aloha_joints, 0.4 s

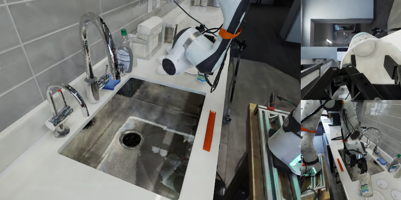R joints -5 25 -11 -134 -82 94 68, 343 -374 363, -36 -93 -2, 1 2 -100, 51. Camera 307 547 693, 27 -74 -61, -93 -38 4
[-0.081, 0.434, -0.195, -2.337, -1.434, 1.634, 1.181, 0.58]

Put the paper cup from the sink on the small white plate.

[-0.168, 0.211, -0.203, -2.391, -1.380, 1.888, 0.991, 0.58]
